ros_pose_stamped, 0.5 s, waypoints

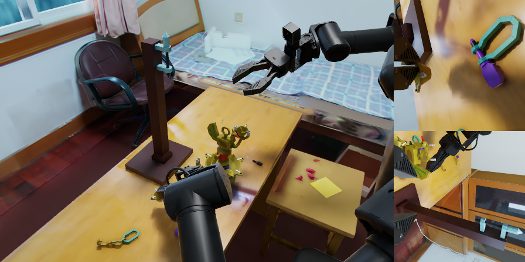R 484 -172 311, 49 79 -37, 87 -45 19, 58. L 554 155 78, 69 -30 -65, 41 91 1, 7. Camera 149 592 760, 43 -66 -61, -84 -55 0
right_pose: {position: {x: 0.4838, y: -0.1716, z: 0.3109}, orientation: {x: -0.678, y: -0.475, z: -0.515, w: 0.223}}
right_gripper: {position: 0.0583}
left_pose: {position: {x: 0.5540, y: 0.1547, z: 0.0781}, orientation: {x: 0.191, y: 0.889, z: -0.083, w: 0.407}}
left_gripper: {position: 0.0067}

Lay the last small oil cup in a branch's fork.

right_pose: {position: {x: 0.4839, y: -0.1715, z: 0.3109}, orientation: {x: -0.678, y: -0.475, z: -0.515, w: 0.222}}
left_pose: {position: {x: 0.4880, y: 0.0849, z: 0.2283}, orientation: {x: 0.092, y: 0.901, z: -0.027, w: 0.423}}
left_gripper: {position: 0.0000}
